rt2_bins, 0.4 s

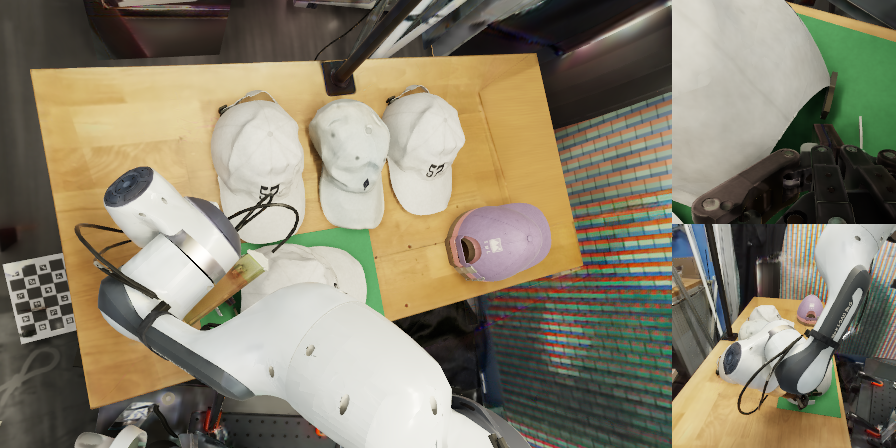R 376 156 25, -35 -55 -76, -72 67 -15, 0. Camera 383 292 886, 19 -35 -92, 15 -91 38

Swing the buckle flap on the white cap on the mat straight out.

0 128 128 128 128 128 128 255
